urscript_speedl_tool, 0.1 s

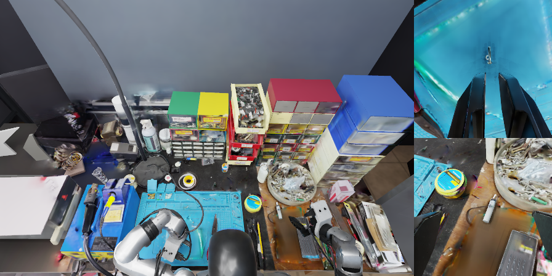R 342 772 300, -34 58 74, 93 7 37, 82. L -99 892 243, -1 100 2, -90 -1 43, 11. Camera 935, 0 76 65, 100 0 0

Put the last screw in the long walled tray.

speedl(in_tool([0.000, 0.000, 0.000, 0.00, 0.00, 0.00]), a=5) # right
rq_move(0) # right
speedl(in_tool([0.006, 0.006, 0.014, 0.00, 0.00, 0.00]), a=5) # left
rq_move(219) # left
